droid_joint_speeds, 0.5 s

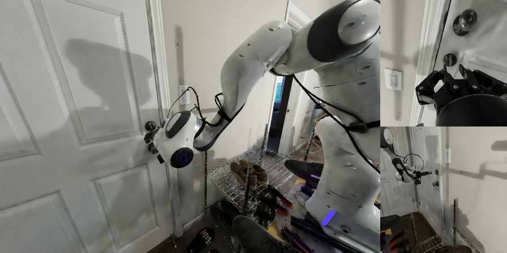R joints 42 24 8 -109 -118 113 123, 625 446 358, 100 -8 0, 8 95 -29, 42. Camera 55 600 525, 79 -54 -27, -57 -82 -4

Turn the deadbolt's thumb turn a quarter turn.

[-0.06, 0.18, -0.08, 0.29, -0.05, 0.16, -0.05, 0.63]
